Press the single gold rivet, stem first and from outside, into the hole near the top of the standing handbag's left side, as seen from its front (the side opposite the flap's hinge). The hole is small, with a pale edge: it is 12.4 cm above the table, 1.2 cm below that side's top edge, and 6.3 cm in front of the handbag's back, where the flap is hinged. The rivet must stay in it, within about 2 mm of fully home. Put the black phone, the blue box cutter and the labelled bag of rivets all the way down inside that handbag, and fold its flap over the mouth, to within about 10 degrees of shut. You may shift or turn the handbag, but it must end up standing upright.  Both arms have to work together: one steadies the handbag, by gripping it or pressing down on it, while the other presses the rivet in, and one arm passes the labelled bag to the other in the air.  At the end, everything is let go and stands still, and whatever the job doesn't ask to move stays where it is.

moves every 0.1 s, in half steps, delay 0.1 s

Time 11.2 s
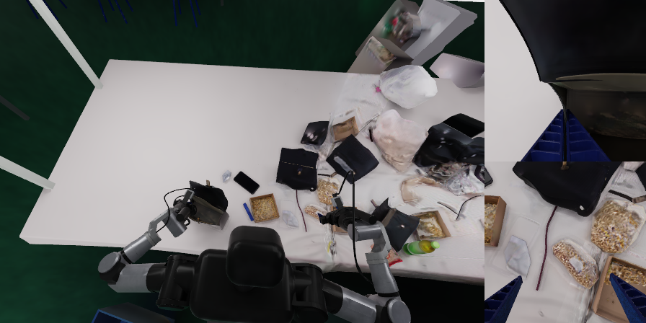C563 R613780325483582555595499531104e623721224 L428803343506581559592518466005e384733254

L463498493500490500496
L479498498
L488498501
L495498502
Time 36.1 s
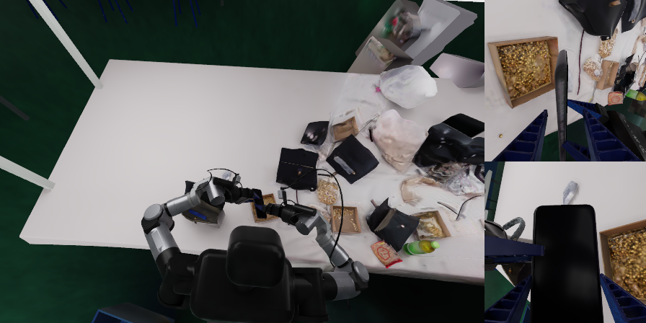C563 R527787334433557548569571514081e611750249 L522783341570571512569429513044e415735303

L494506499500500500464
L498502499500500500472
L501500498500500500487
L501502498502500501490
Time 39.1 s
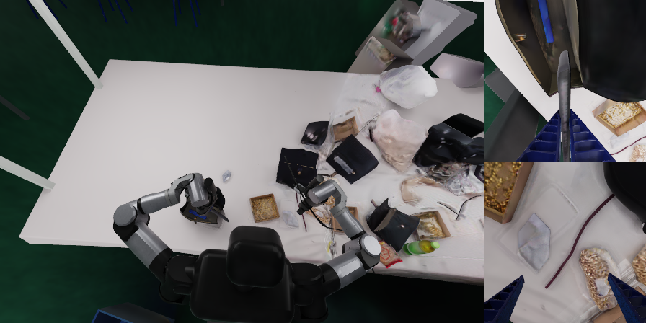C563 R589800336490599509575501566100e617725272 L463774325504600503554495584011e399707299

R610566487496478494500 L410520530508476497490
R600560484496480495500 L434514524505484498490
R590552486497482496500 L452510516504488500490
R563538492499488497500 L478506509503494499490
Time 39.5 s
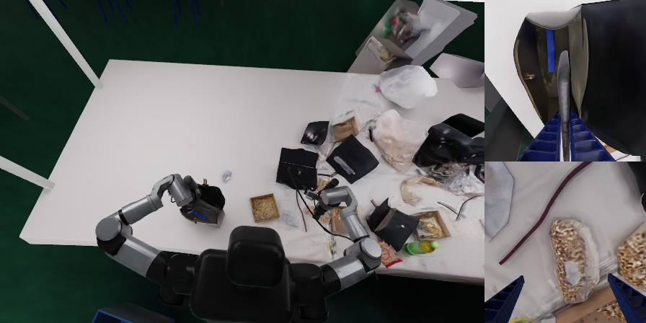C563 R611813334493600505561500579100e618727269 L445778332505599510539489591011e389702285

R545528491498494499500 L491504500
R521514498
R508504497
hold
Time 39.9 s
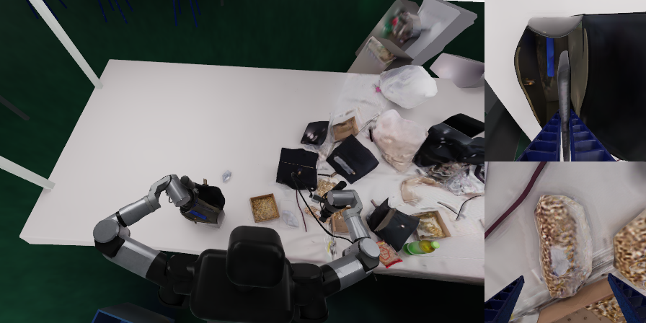C563 R621819332494600504555500583100e617729269 L442778333505599512536487592011e388701283

hold
R503514499 L499518502
R503528499 L501534503503500499490
R503538495 L502554501504498497490
R502538496 L502564501504500497490
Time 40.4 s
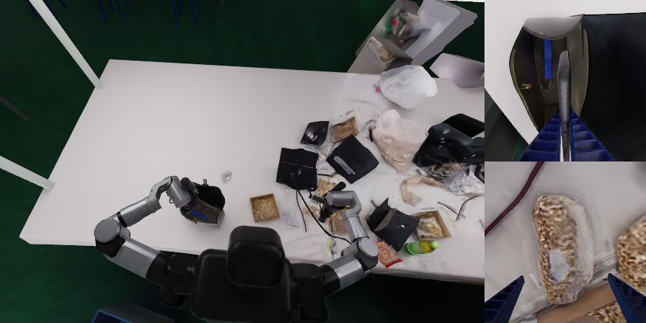C563 R621823332494600505555500583100e616730269 L442783334505599514536485592011e388703283

R504536497 L502578501505500498490
R503532499 L502586501505500498490
R503518499 L502582496504500497490
R502504501 L500576500504498497490
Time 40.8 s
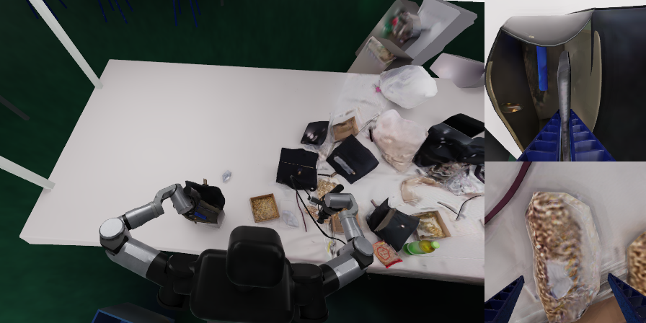C563 R621829332494600504555500583100e614734270 L443798335507598519536480591011e387710283

L500564500504500497490e501546494
L498554499e502544492
L499544502503498499490
Re502488505 L500538504
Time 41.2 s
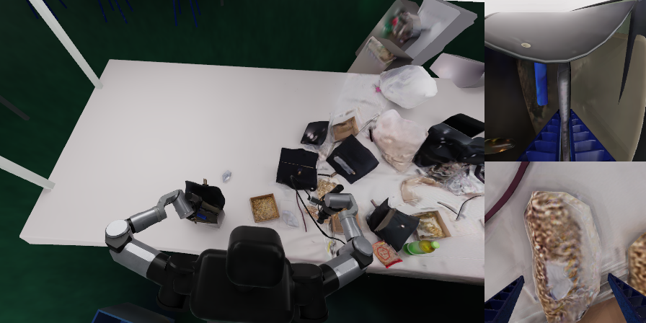C563 R621830332494600504555500583100e614734271 L443811336508597522536477591011e388718282

Re502488505 L501524498
R505498498 L498508499
hold
R497502496
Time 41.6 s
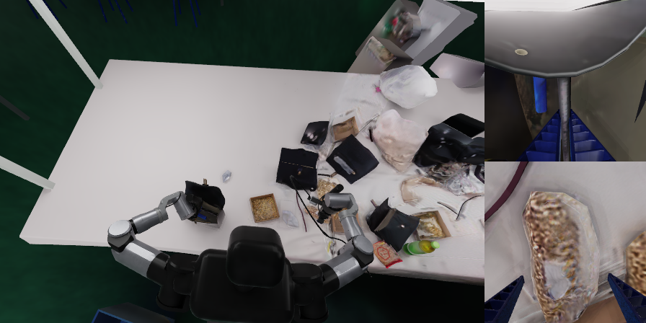C563 R621829333494600505555499583100e614733271 L443814336508597522535476591011e388720282

hold
hold
hold
hold
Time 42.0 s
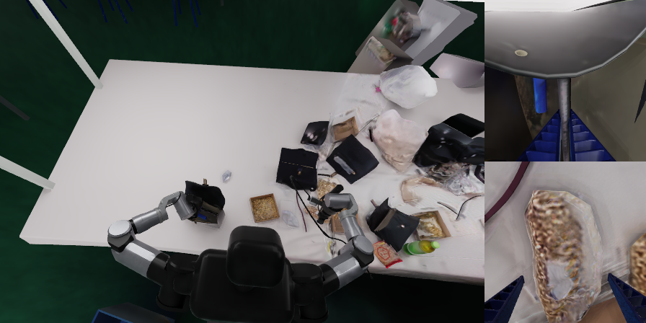C563 R621830332494600504555500583100e614733271 L443814336508597522535476591011e388720282

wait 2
R502502501
R503506499498502499500
R501508498
R498510499
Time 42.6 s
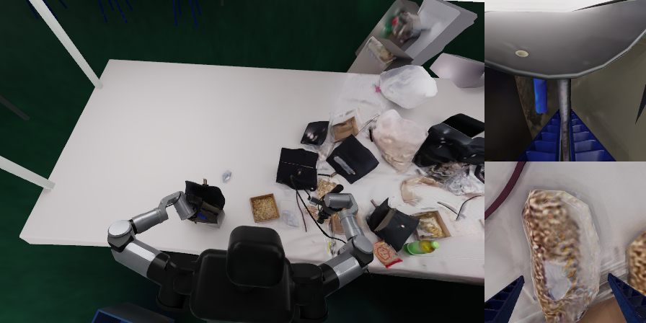C563 R621830332494600504556500583100e614733271 L443815336508597522535476591011e388720282

R501508498
R500508500
R500510500
R498510499
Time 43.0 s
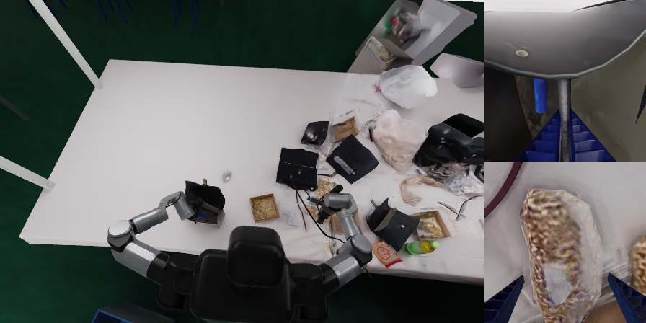C563 R621832332494600504556500583100e613734272 L443815336508597522535476591011e388720282

R500508500
R500500500
hold
hold
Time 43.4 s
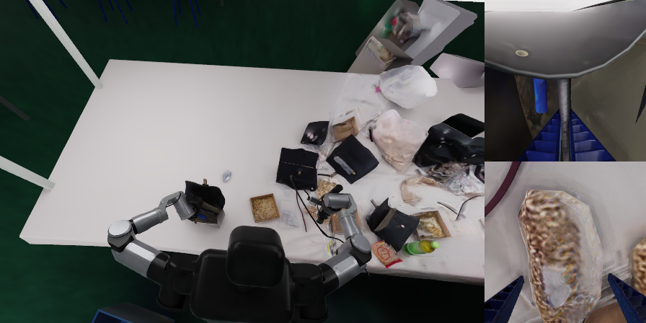C563 R621832332494600504556500583100e613734272 L443815336508597522535476591011e388720282

hold
hold
R503502499500500500460 L500500500501500498514
R503502499500500500460 L500500500501500498513
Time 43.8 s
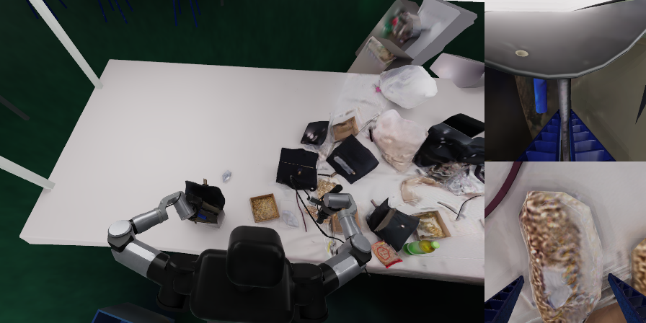C563 R621832332494600504556500583093e613734272 L443815336509597522535476591012e388720282

R500500500500500500470 L498500499500500500509
R500500500500500500475
R500500500500500500475
R500500500500500500475
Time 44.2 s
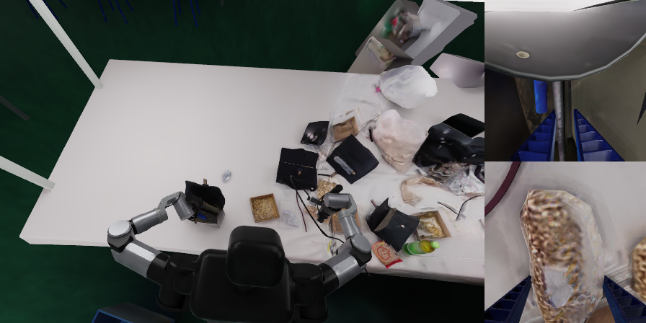C563 R621832332494600504556500583081e613734272 L443815336509597522535476591023e388720282

R500484500
R500466500
R494438504
R486422506499502502490
R459428510496506507490 L497482496497500501500
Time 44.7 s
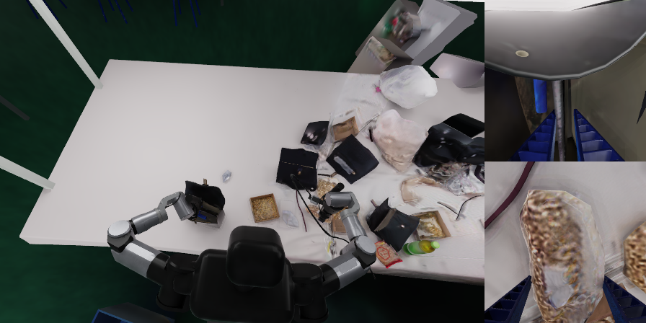C563 R621824331494600503557501582081e616730271 L443815336509597522535476591023e388720282

R435440516496510512490 L496464491495500502500
R414452519494512515490 L495434488493502505500
R405458519493516514490 L496412482490502506500
R396460519492516516490 L517406480492508507500
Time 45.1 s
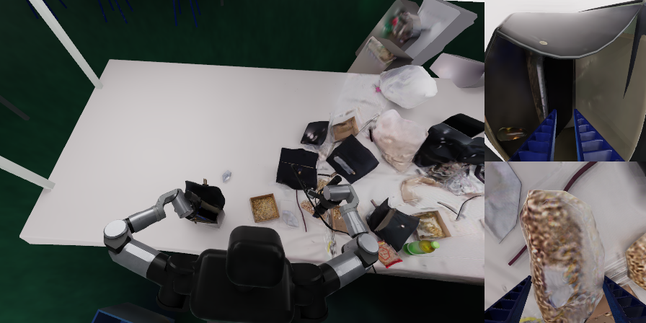C563 R607813333486599499564510576081e616726273 L442805333507598516535482592023e388715283

R397460517492514516490 L536412473491516509500
R400462516491516518490 L569428466492528512500
R396462514491516518490 L594440465495534513500e557536574
R400464512489518517490 L609448466498540508500e571536581
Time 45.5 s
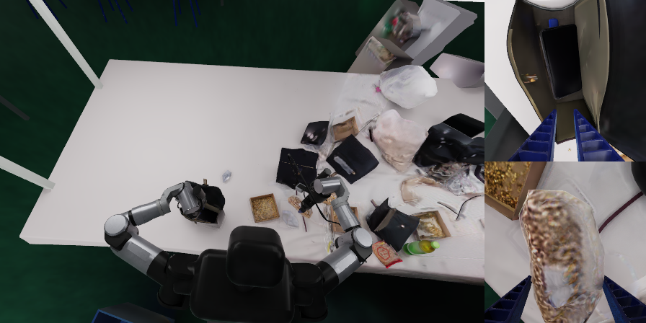C563 R586806336474596494572524566081e611727280 L451789326500600509549492587023e392711290

R397464508490518520490 L614448475501542503500
R398466506489522521490 L614460497507544490535
R397466504486522522490 L617470517513546475535
R394468500486522522490 L605480536516540463522
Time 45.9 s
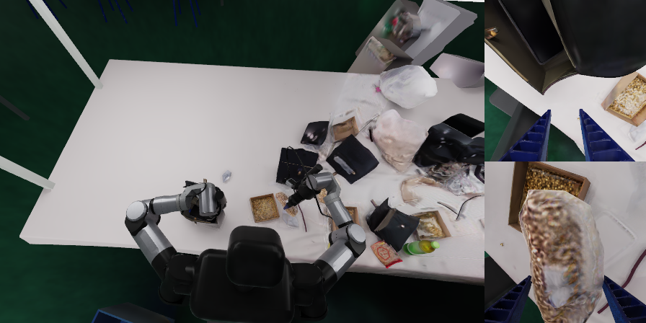C563 R565799336459591491577540550081e607730284 L475780322507599511574488566045e405717303

R396470496487524525490 L595488546520536456505
R394470495487524525490 L586494546518534455500
R398472493485524524490 L585494546516534456500
R400472494487522525490 L584494547516532456500
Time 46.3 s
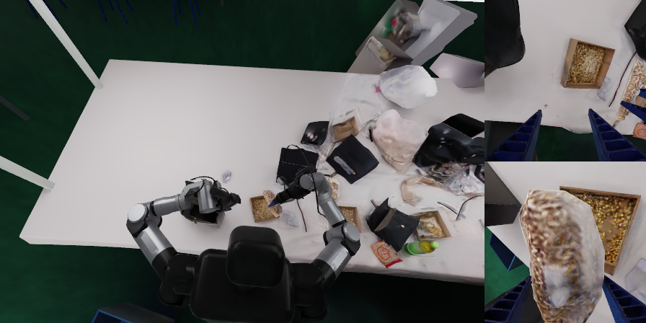C563 R543794335442581491576557530081e603734285 L497777331542589517581455538058e405723302

R409476494488522523490 L582496546515532458500
R430480496492516516490 L571508536511522470500
R451484495494510512490 L561520531506512479500
R474488498496504507490 L553536518503508490500
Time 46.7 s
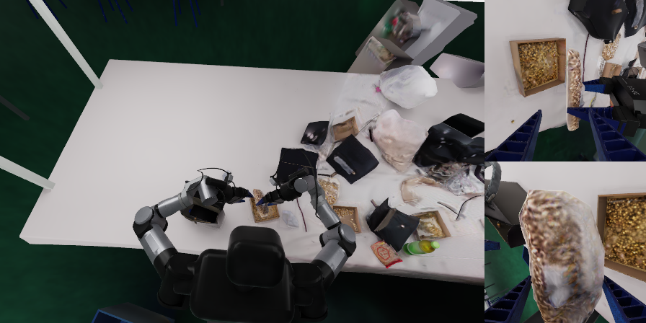C563 R528790334432573493571568515081e601738284 L512776339566574515572433516058e408732301

R489494499 L547548513
R495494502 L541542508
R497496501 L531536505e534528504
R497496501 L516520504e519520498
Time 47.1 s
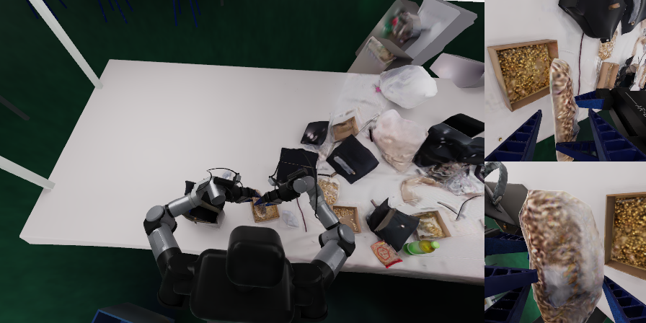C563 R525789334430571493570571513081e601739284 L523784342569571513569429513058e416739303

R497496501 L504508500
R497496501
hold
hold
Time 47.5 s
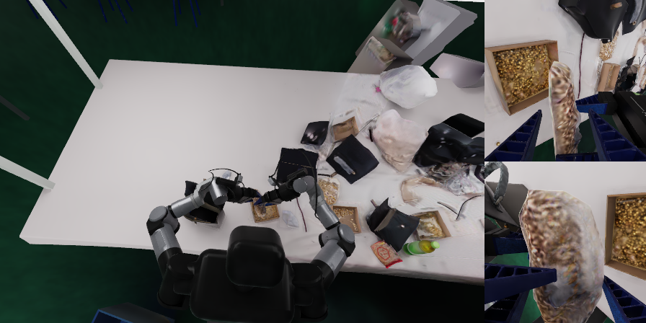C563 R525789334429571493570571513081e601739285 L524786343569571513569429513058e419741303

hold
L500500500500500500460
L500500500500500500460
L500500500500500500460
L498502499500500500473
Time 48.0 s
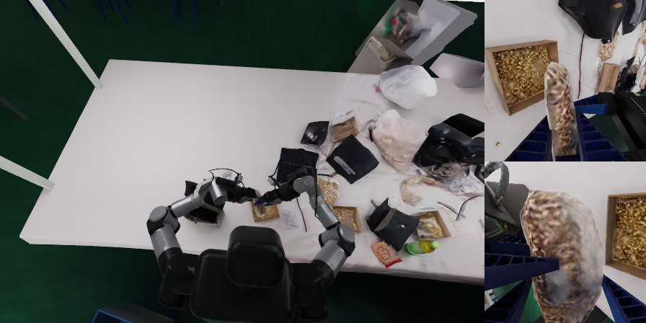C563 R525789334429570493569571513081e601739285 L524786343569571513570429513027e419741303

L501500498500500500475
L501500498500500500476
L501500498500500500476
R500500500502500501519
R500500500502500501519
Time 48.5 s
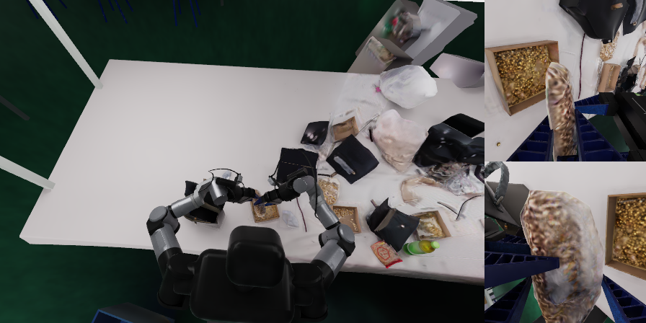C563 R525789334429570493569571513083e601739285 L524786343569571513570429513025e419741303

R500500500500500500514
R503504499
R503504499
hold
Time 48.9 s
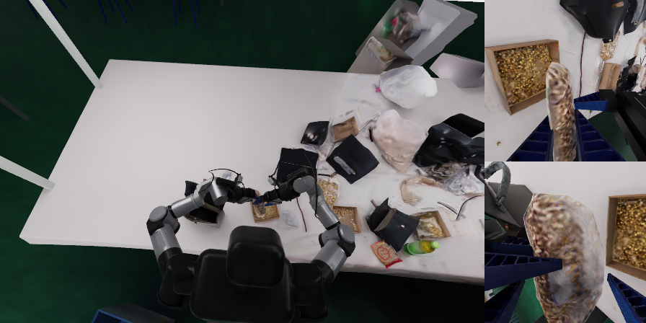C563 R525789334429570494569571513098e601739284 L524786342569571513570430513025e418741302

hold
R513492500 L485490499
R524484501 L471480496
R546472508506500496500 L451476486496492507490
R558466509510498494500 L439476474490486515490
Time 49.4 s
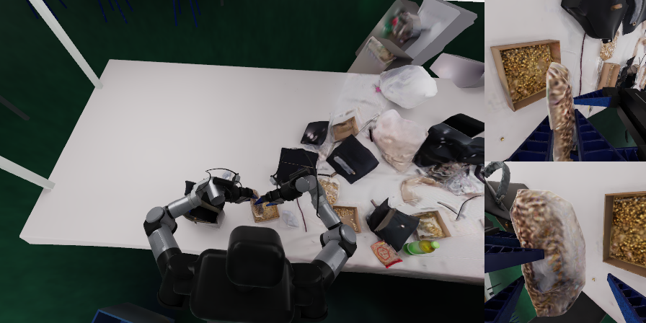C563 R527787334429570493569571513098e602738284 L521784342569571513570429513025e416740302

R566478511523490485460 L433482459485478528490
R570492513535484475460 L431486451481468537490
R571496511541484472460 L433486447480468539490
R571498510543482473471 L430490448479468541490
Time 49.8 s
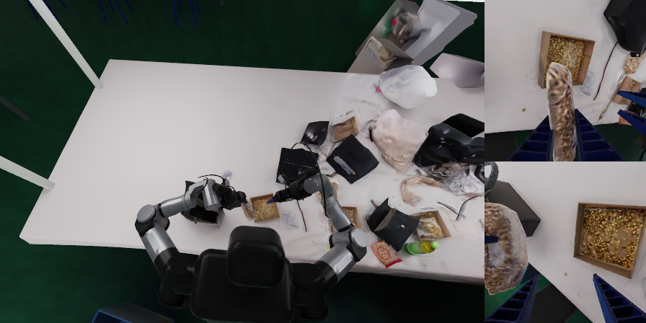C563 R543783337440580503577556532059e610731280 L505781333547587515578451540025e411730303

R571500510541480472483 L429490450478466543490e527468527
R571500510542482470494 L429490450478466543490e528466528
R570498509541482472500 L415490463482464536490
R568498508539482473500 L396494478484462532490
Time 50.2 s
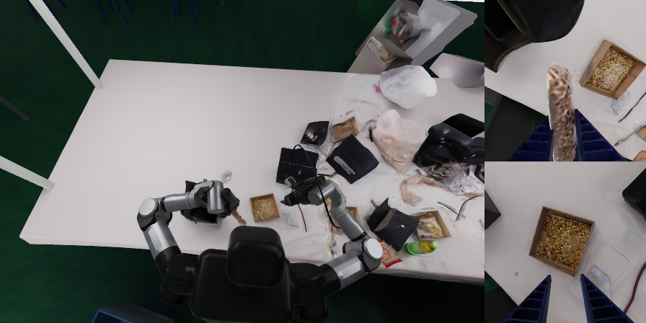C563 R559784340457587524580524555037e618725270 L489779322516598507573484566025e413722307

R553498507531486480500e523488451 L384502503492462520490
R535500502522490484500e515494463 L383508526501466507490e416452444
R515500501511496492500 L381512536504470500490e408450426
L382514541505472498490
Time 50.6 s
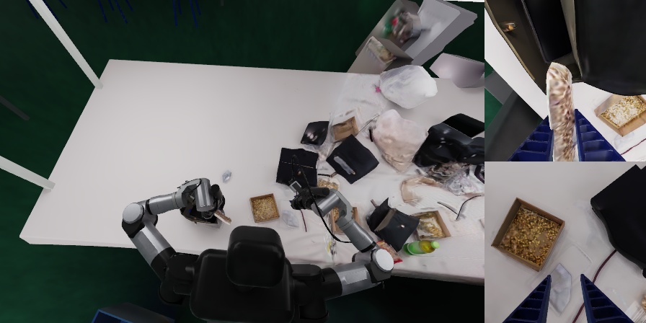C563 R569784341467587537576501565037e622721261 L469779323504600504556494582024e403716301

L397514539506474496490
L406510535506478496490
L431508525503484499490
L450506519502488501490
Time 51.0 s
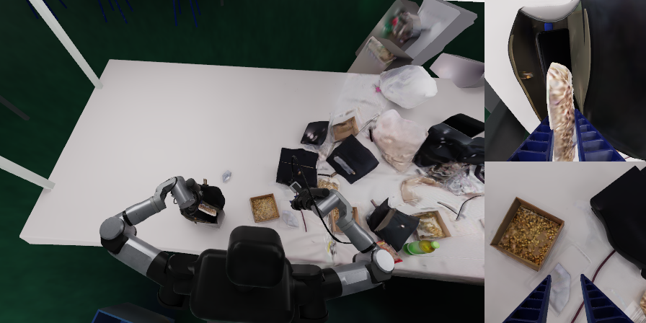C563 R570783341468587538576500565037e623721260 L445782332505599510540489591024e389708286

L478504509501494498490
L490502502
hold
hold
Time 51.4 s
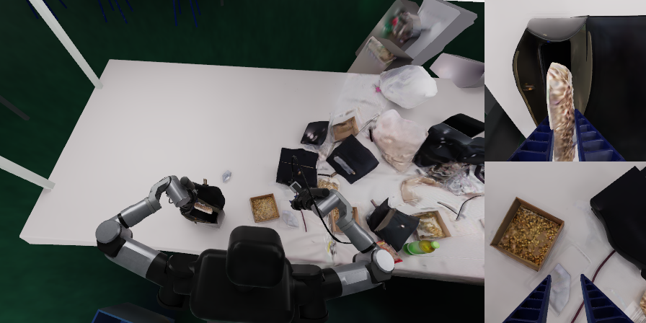C563 R570783341468587538576500565037e623721260 L441782333505599511536488592024e387706283

hold
L497514501504500500490
L499530502507500499490
L499554497509500496490
L499568497513500493490
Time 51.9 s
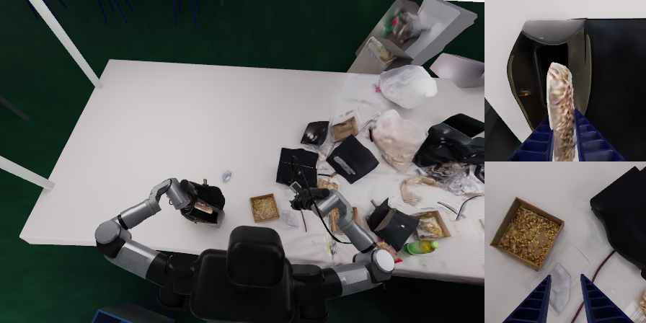C563 R570783341468587538576500565037e623721260 L441786335506599516536483592024e386707281

L496580494513500496490
L498582495514500494490
L498570495510500494490
L494558495507498495490
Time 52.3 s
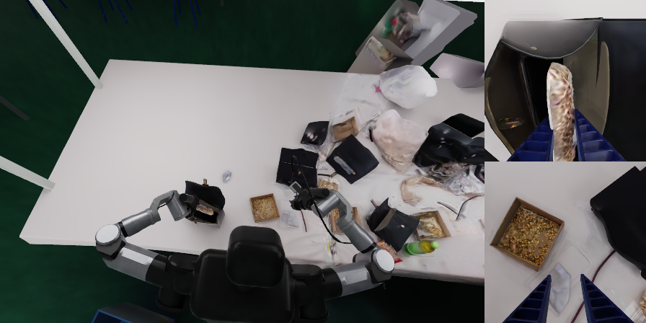C563 R570783341468587538576500565037e623721260 L440801335510596527535471589024e384711277

L491546500506498496490e496530482
L490540497505500498490e497530485
L496520503
L500506500
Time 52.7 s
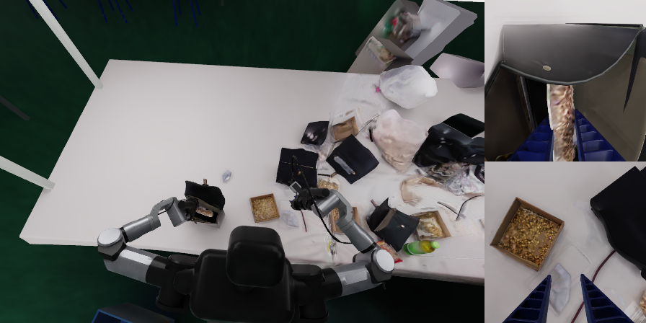C563 R570783341468587538576500565037e623721260 L439810336512594532534466588024e384716274

hold
hold
L502500501500500500514
L500500500500500500513
L500500500500500500510
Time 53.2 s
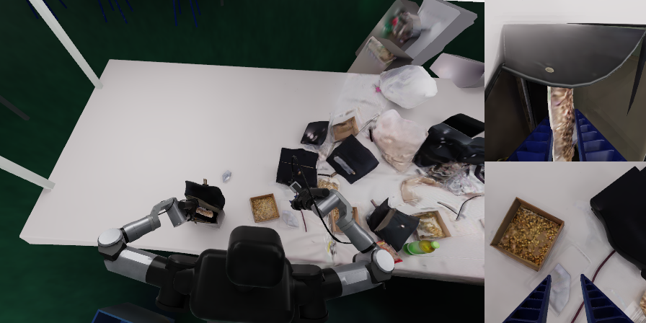C563 R570783341468587538576500565037e623721260 L439811336512594532534466588030e384717273

hold
hold
hold
L498486495495500502500
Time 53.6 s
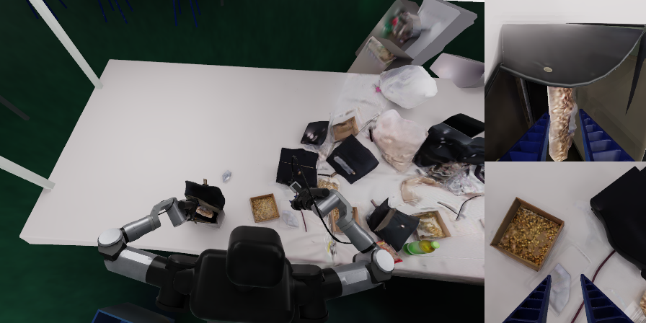C563 R570783341468587538576500565037e623721260 L439810336512594532534465587036e384716274

L497470492489500503500
L499440493486502506500
L501420489480502508500
L524418488478504511484
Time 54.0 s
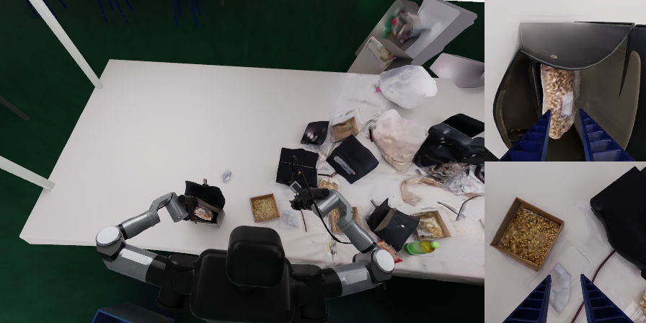C563 R570783341468587538576500565037e623721260 L438802332509597521535477591036e385713277

L547426483476506512484
L584446476478512509491
L601464473482514509500
L609490462490516506500e576548579
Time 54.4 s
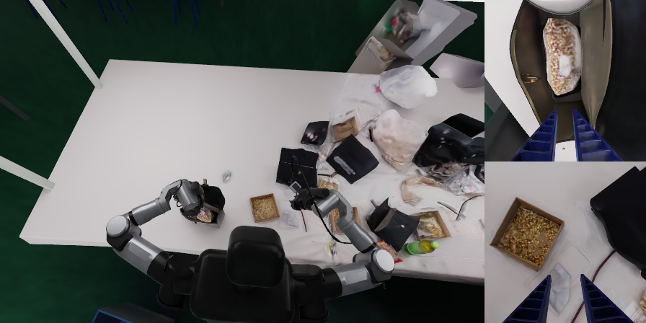C563 R570783341468587538576500565037e623721260 L450789327501600504541496591021e393716290

L609508463499518506500
L608522456500518504500
L607526458503518504500
L604530459502518505500e599514553
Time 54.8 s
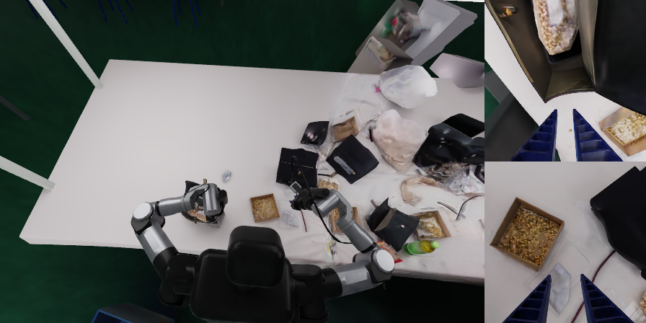C563 R570783341468587538576500565037e623721260 L473792319498600502551499586021e411725304

L607530458502518505500e607504550
L600534463505520507500
L599540461504520506500
L588558460505524507500
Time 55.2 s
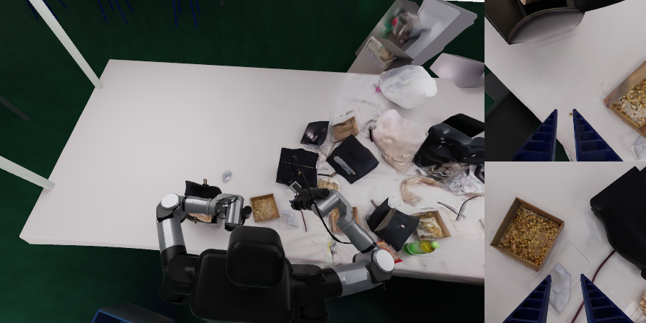C563 R570783341468587538576500565037e623721260 L496798311495600505562499578021e433729313

L580572462507526508500e608514504
L565584461508528511500e599512495
L550588472512530511500
L534580473509524509500
